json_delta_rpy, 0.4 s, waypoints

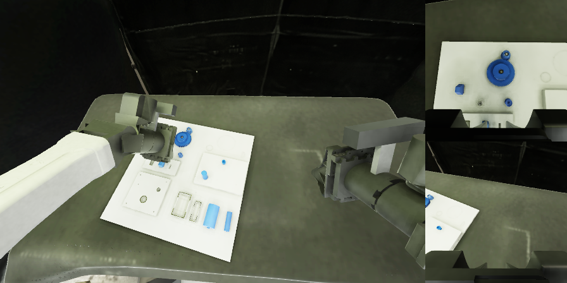R 332 -248 159, 77 12 -62, 16 -99 1, 30. L 431 144 59, 48 -13 -87, -25 -97 0, 30. Camera 189 -28 543, 51 5 -86, 1 -100 -5

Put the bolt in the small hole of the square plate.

{"right": {"position": {"x": -0.1, "y": 0.0, "z": -0.2}}, "left": {"position": {"x": -18.0, "y": -167.7, "z": 29.1}, "rotation": {"roll": -6.1, "pitch": -21.0, "yaw": 20.8}, "grip": 0.40}}
